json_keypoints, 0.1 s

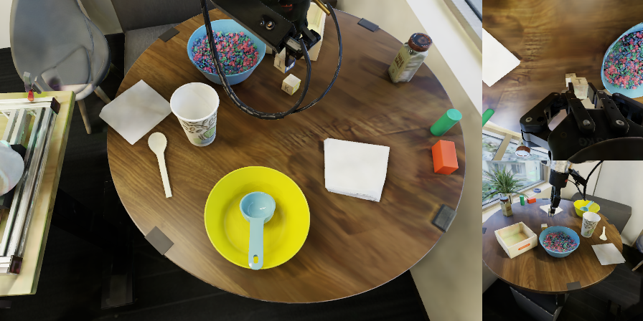R 718 72 128, 10 9 -99, -64 77 0, 29. Camera 604 -373 563, 3 45 -89, 100 -7 0
{"arm": {"points": [705.2, 60.9, 246.4, 733.2, 52.7, 127.4, 701.8, 90.8, 127.6]}}

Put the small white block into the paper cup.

{"arm": {"points": [659.2, 42.1, 277.5, 673.5, 41.5, 158.0, 660.4, 56.8, 158.0]}}
